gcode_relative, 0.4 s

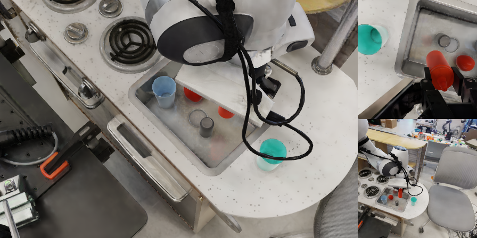R 596 -199 109, -3 -1 -100, -33 94 0, 32. Camera 316 -382 810, 24 28 -93, 76 -65 0

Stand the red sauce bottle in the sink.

G91 G1 X-0.2 Y-0.6 Z0.6 A0.1 B-0.1 C0.0 S0.0
